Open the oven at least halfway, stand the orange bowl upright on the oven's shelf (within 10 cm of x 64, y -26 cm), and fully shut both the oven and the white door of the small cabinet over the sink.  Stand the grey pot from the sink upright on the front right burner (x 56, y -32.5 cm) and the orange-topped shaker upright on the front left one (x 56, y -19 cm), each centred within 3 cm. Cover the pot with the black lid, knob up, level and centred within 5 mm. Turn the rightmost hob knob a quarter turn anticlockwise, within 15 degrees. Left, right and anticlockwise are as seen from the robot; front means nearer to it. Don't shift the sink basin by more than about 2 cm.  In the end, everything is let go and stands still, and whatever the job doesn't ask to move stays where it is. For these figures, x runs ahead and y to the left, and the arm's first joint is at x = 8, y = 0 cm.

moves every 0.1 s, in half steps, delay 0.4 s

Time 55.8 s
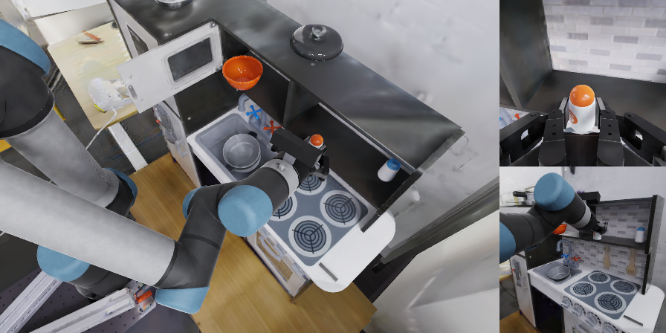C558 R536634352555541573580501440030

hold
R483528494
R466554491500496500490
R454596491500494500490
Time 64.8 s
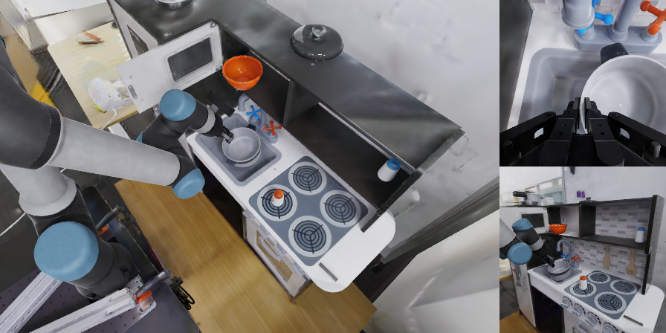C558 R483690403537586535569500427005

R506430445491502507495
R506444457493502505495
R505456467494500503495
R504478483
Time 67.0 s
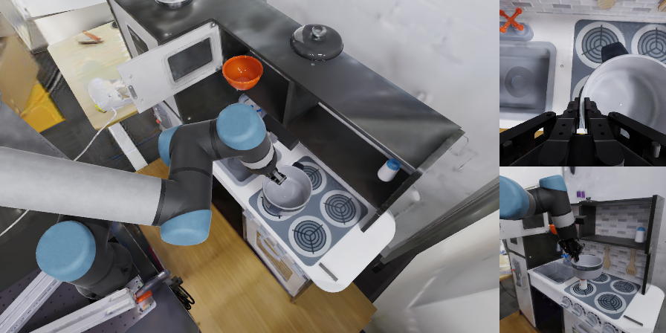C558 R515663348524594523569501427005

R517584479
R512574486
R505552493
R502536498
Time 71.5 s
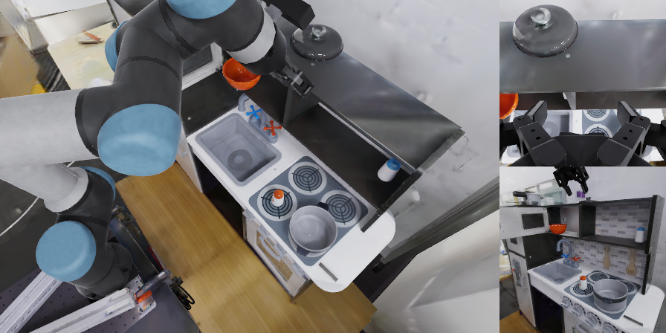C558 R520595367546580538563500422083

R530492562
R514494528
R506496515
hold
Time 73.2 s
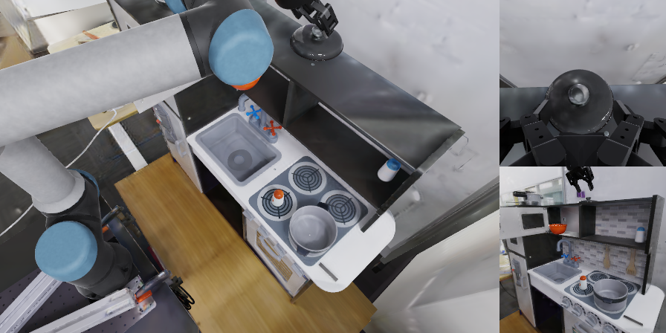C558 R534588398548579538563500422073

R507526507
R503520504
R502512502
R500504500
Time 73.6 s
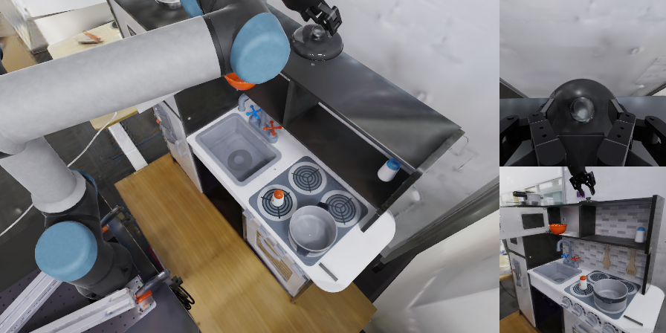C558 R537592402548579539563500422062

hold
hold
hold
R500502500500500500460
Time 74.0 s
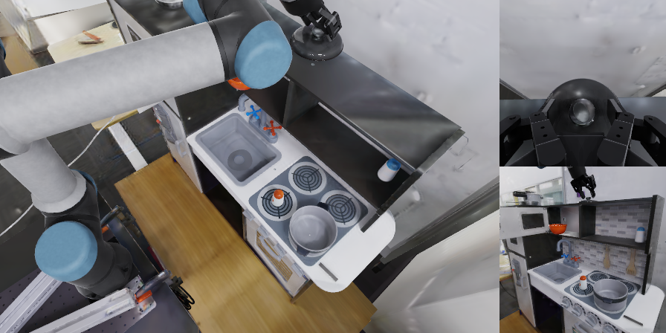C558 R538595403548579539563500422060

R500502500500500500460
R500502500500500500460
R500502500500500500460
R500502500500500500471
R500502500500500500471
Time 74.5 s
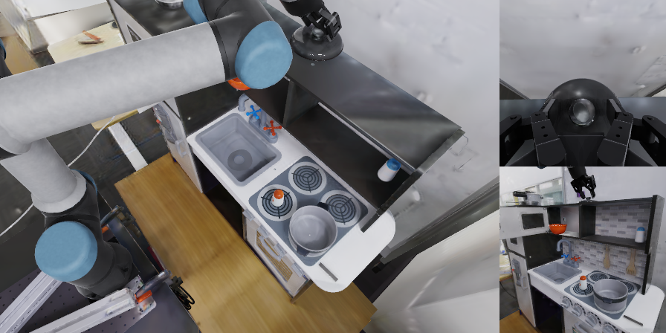C558 R538595403548579539563500422051

R498502500500500500471
hold
hold
hold
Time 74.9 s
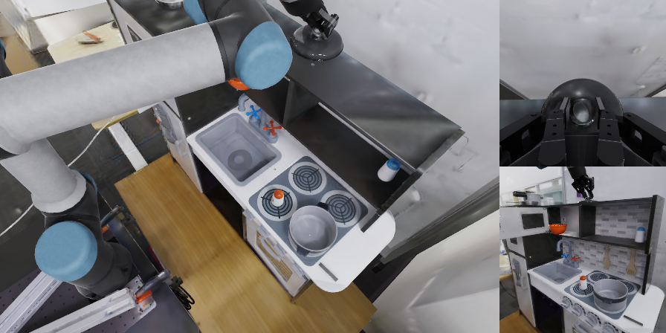C558 R538595403548579539563500422029

hold
R492484489
R487466478
R478468435500494500490
R475480399500490500490
R470490365500486500490
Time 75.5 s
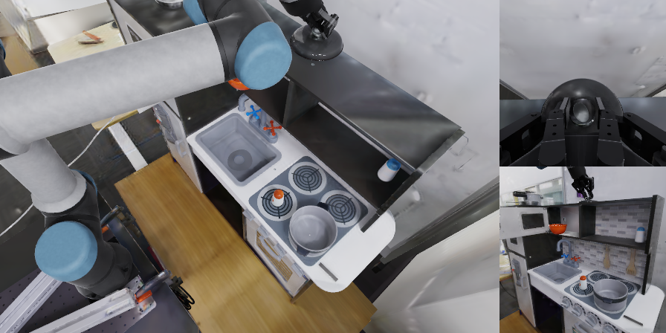C558 R538595403548579539563500422029

R469490361500486500490
R466490355502486498490
R466490357502486498490
R466492355502486498490
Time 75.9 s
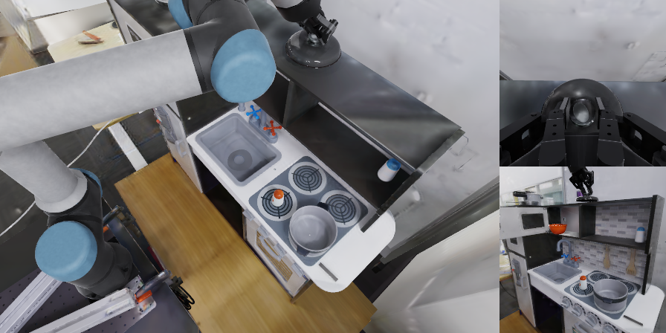C558 R534591390545579541566500425029

R466492355500484498490
R473514364500486498490
R479536376500488498490
R499584415
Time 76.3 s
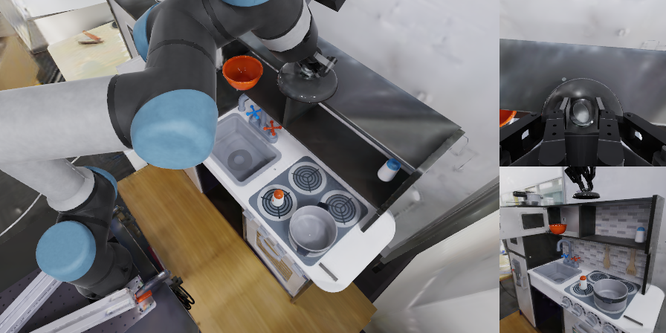C558 R528591365541579545573501432029

R512614448500500498490
R522636474
R525636476500504500490
R525638480
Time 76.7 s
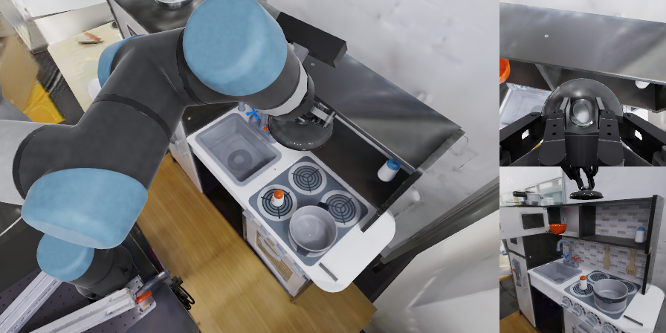C558 R524595341538579548578501438029

R527640480500504500490
R525640480
R527640478500504498490
R525630480
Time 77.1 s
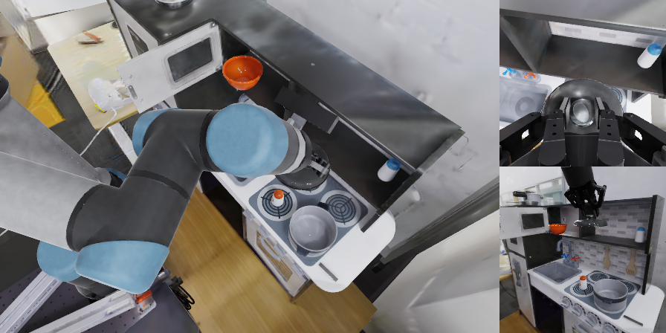C558 R527620335538579548578501437029

R523620480500504500490
R518586485
R512562488
R507526493
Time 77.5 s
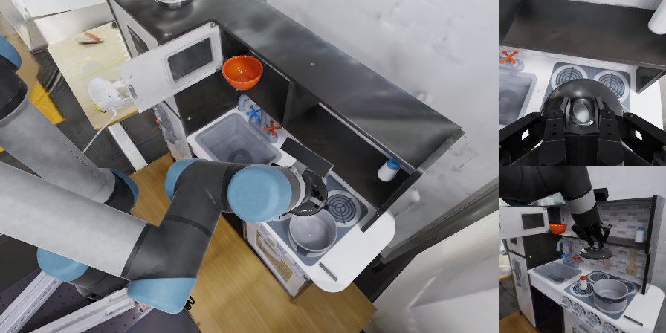C558 R531646332539579547577500436029

R503512495
R502498498
R504498497
R504498497
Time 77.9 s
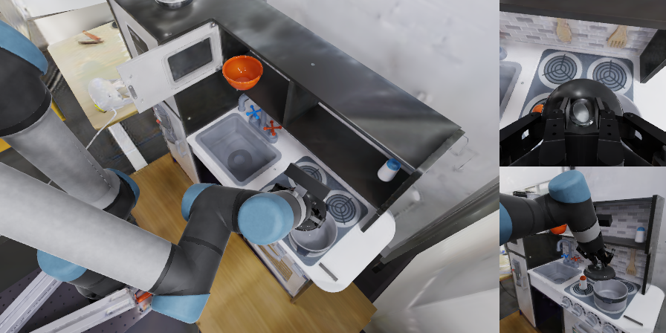C558 R534661330539579547576501435029

R501496496
R502496498
hold
hold
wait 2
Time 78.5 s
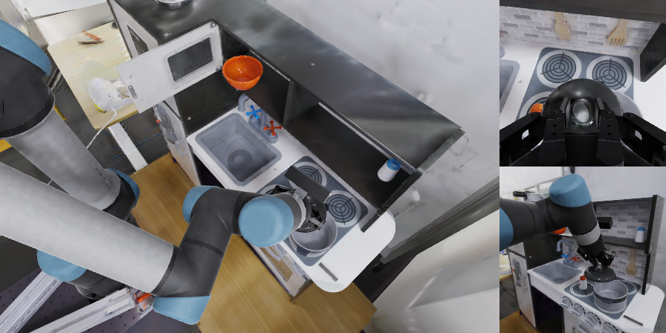C558 R534662330539579547576501435029

R516508483
R530518469502500498490
R538528458
R538528460504500499490
R528524471
R518520483
R505516493
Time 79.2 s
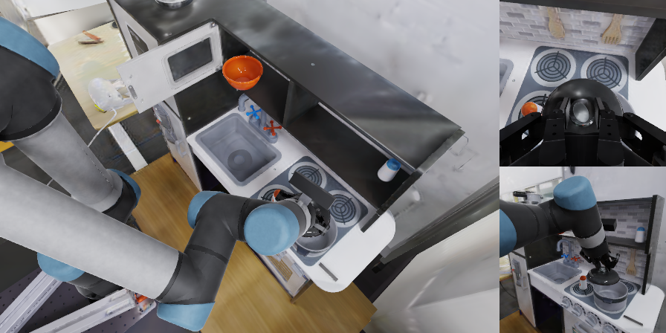C558 R538664327540579547576501435029

R501516496
R500516498
R500518498
R500514498
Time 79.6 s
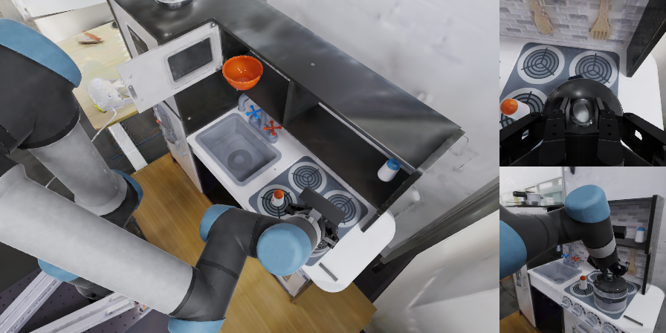C558 R542668322540578548576501435029

R498508498
R498504500500500500523
R498504500500500500523
R500502500500500500523
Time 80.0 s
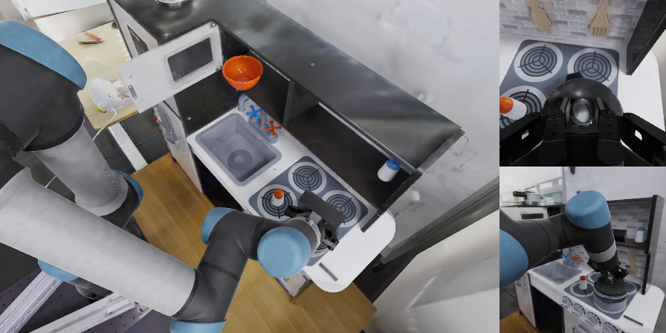C558 R542671322540578548576501435029

R498502500502500500516
hold
hold
hold
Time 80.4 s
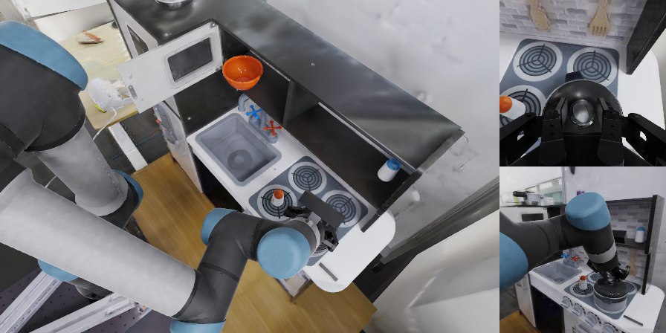C558 R542671322540578548576501435043

hold
hold
hold
hold
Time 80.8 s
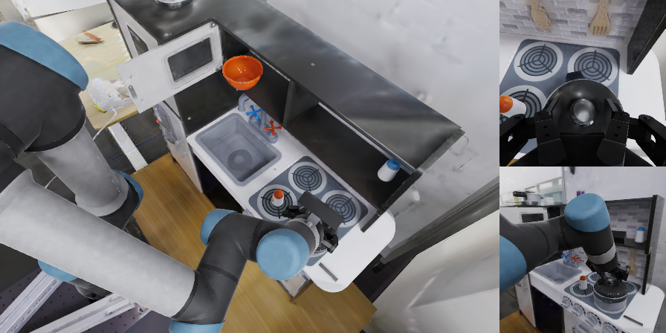C558 R542671322540577549576501435053

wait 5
R487482484500502502514
R473464468500502502514
R455472454508514511518
R444496454515526522506
R429520446525540535510
R418528440531546542505
R409536435535552545511
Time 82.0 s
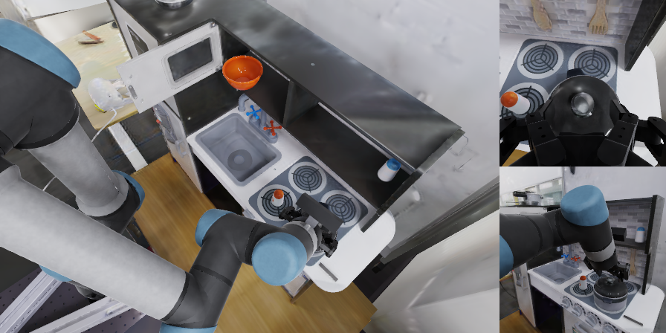C558 R539668318540578549575503434066

R410540437535556547506
R419562462536556549507
R431582488536556549500
R446608520536556549500
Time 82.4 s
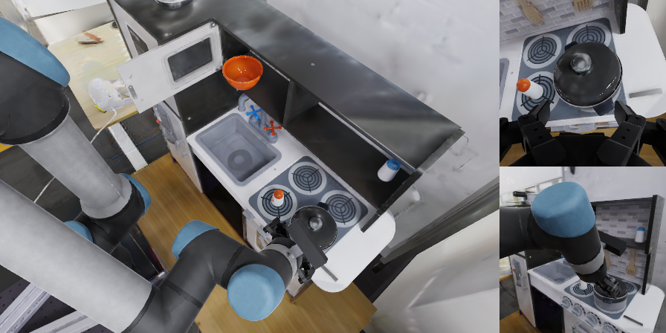C558 R526671308535578552553529421077

R455620535536556549500
R460628546536556549500
R460626544535554547500
R464614540531548542500
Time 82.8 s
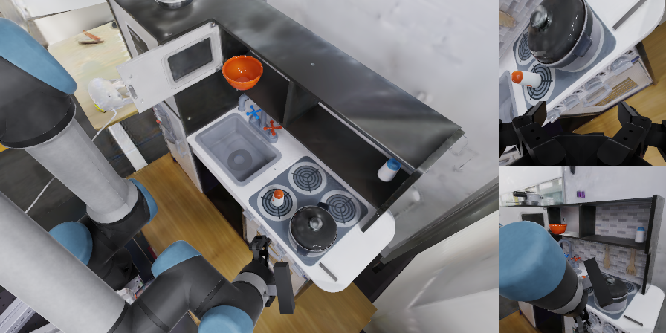C558 R512684302531576558510558419084

R469606535528542538500
R486598528518528526500
R500598524510516515500
R509576517503504504500
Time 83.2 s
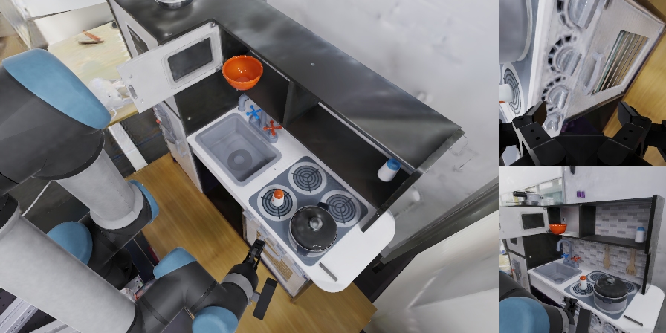C558 R505706310530571564465570438084

R506558513
R505528505
R501512504
hold
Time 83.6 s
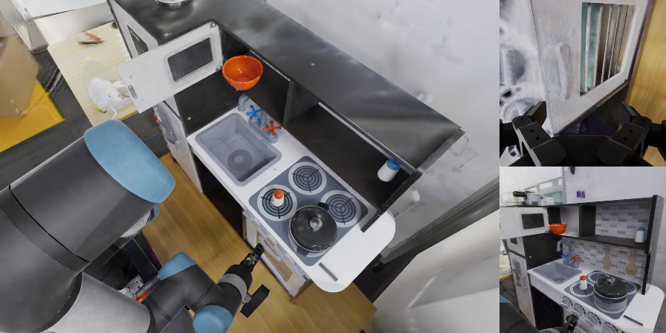C558 R503724314530569566446569453084

hold
R512506512
R524512525
R528516526
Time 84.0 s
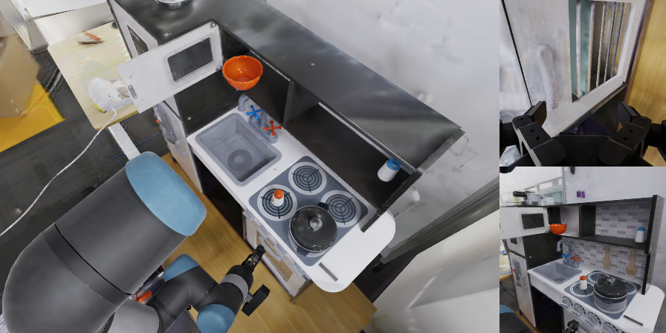C558 R503730315530569566445569453084

R521514521
R514514514
R512514512
R511514508
R509514509
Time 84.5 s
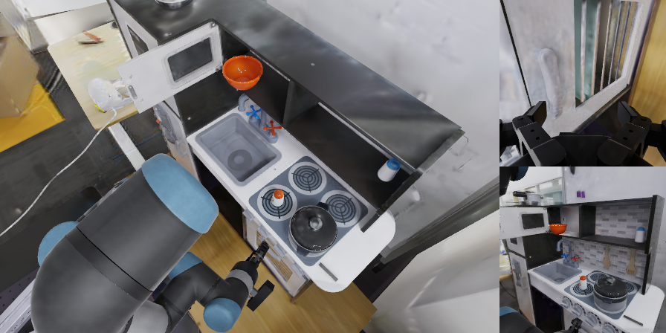C558 R507732319530569566445569453084

R507510507
R503504504
hold
hold
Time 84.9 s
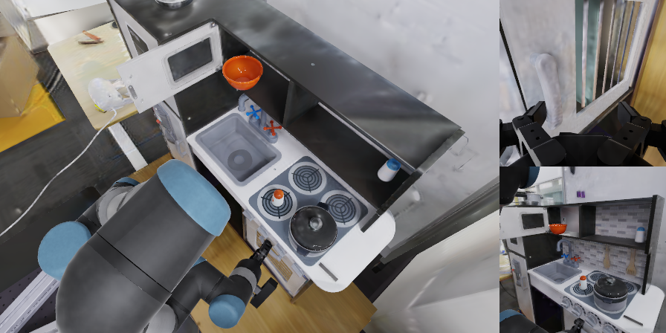C558 R509734321530569566445569453084

hold
R495500491500496498500
R489500481497492496500
R482500464493484491500
R479500453488478490500
R478500435487470484500
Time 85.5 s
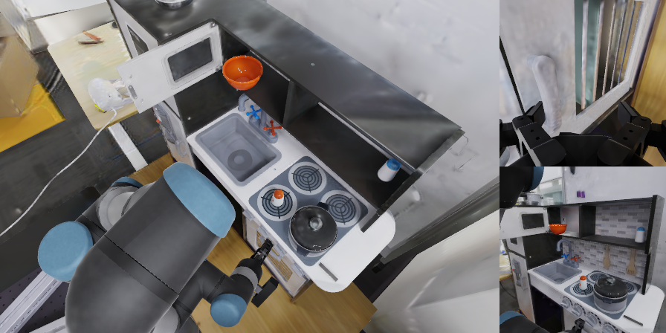C558 R509735321530568566445569453084

R478498422487466482500
R487498413489462477500
R493498412488462475500
R505500412490462475500
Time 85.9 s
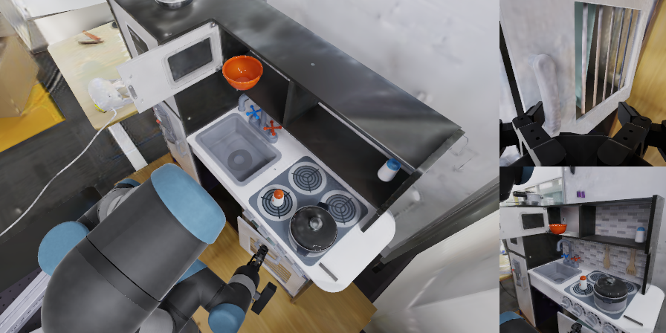C558 R506735315526570566455570445084

R511498411492462475500
R521498414496462474500
R528498415500460474500
R537500422502460473500
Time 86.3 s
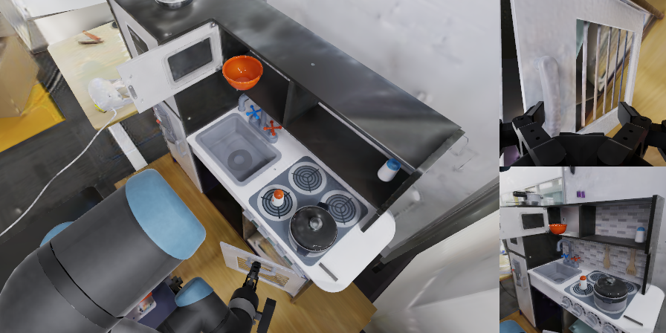C558 R504735300520571567479570432084

R543500425504460475500
R547500434507464477500
R548500442509466478500
R544500455509472482500
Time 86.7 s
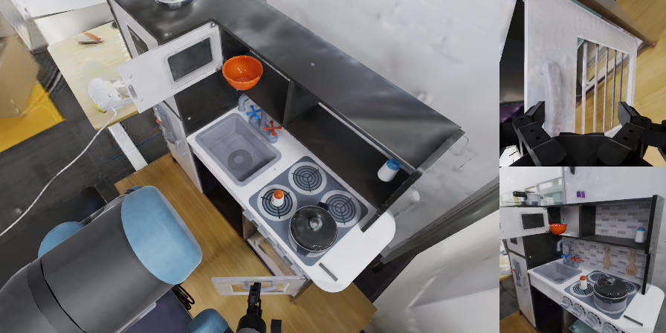C558 R508735285515569570508570429084

R539502466508476487500
R531502477507480491500
R526502482505484491500
R513500490503490495500
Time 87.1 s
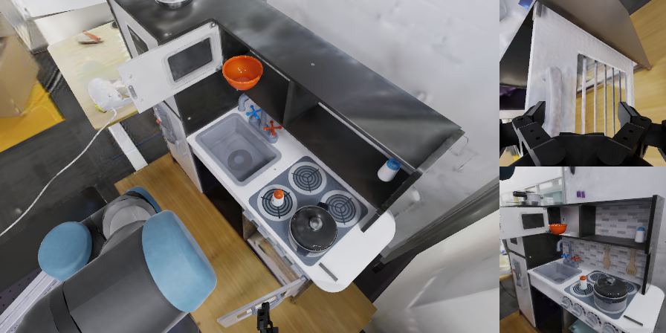C558 R517735273508564576534570437084

R506502497
hold
hold
hold
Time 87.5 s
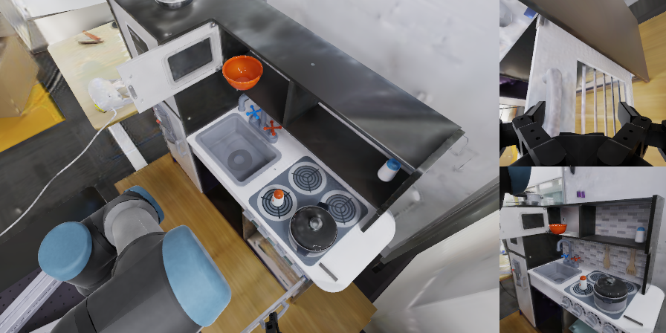C558 R522735269503561579546570445084

hold
R499488490
R497474478
R492454487501514504500
R486442502501526506500
R480420525502544512500
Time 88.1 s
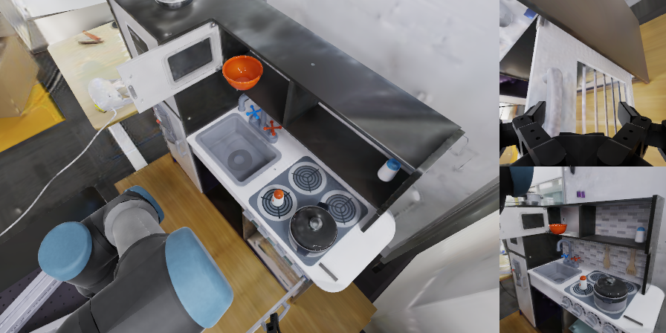C558 R523735269502560580547570446084

R475406534500550516500
R480396566502548528500
R487396587503538536500
R494400606506530542500
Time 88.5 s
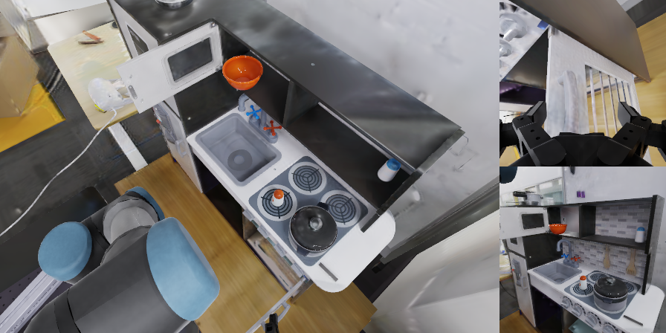C558 R521727268509560580539572442084

R494402608506526542500
R495404612509526543500
R493404612509526543500
R493404614509526543500
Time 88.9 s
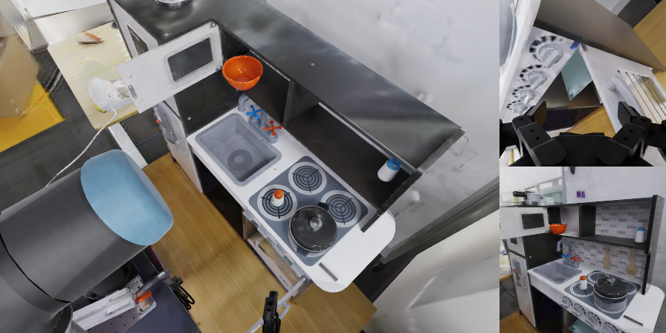C558 R518709281519561577508577436084

R493404614509526543500
R495404614509526543500
R493406614509526543500
R491406615509524543500
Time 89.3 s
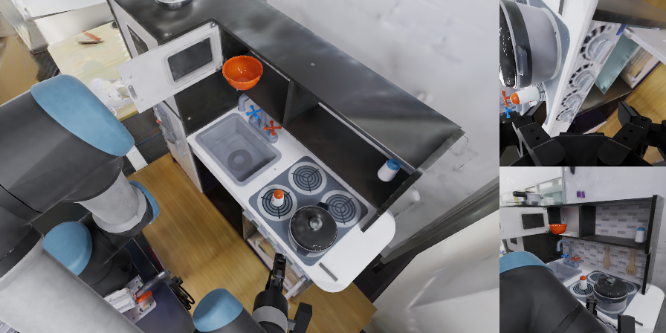C558 R517692301515562577476578442084

R487406613508524541500
R479406612506520540500
R470408612505518536500
R458410611505514532500
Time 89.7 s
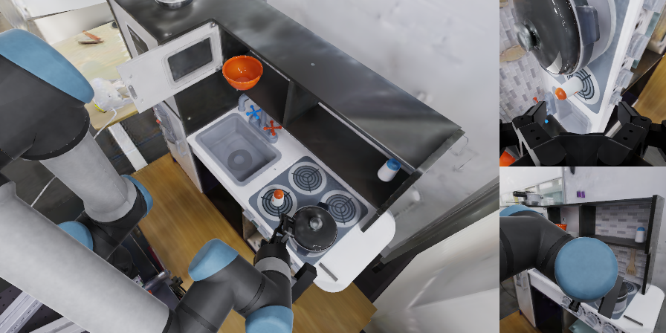C558 R515674322510561578446570452084

R450414611504512528500
R444416610504508524500
R439418608504508524500
R438418609503506522500
